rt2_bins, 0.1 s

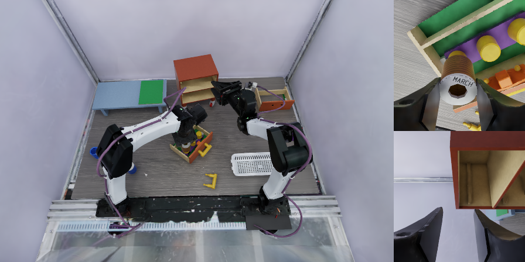R 471 -102 239, 89 46 -1, 0 -1 -100, 36. L 267 35 97, 32 13 -94, 38 -92 0, 43. Camera -164 -24 929, 51 0 -86, -1 -100 -1

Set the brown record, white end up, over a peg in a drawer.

0 128 128 128 127 128 129 154 128 128 128 128 128 128 255
